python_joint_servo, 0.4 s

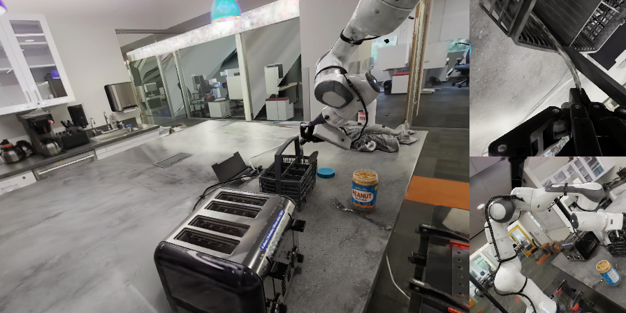R joints -17 24 -7 -114 132 169 -92, 621 -301 175, 73 -18 -66, 63 55 55, 2. Camera 222 571 502, 62 -70 -35, -77 -62 -14
arm.servo_j([-0.296, 0.414, -0.120, -1.996, 2.310, 2.945, -1.610])
arm.gripper.move(0.002)

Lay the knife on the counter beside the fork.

arm.servo_j([-0.363, 0.341, -0.084, -2.063, 2.205, 2.876, -1.485])
arm.gripper.move(0.000)
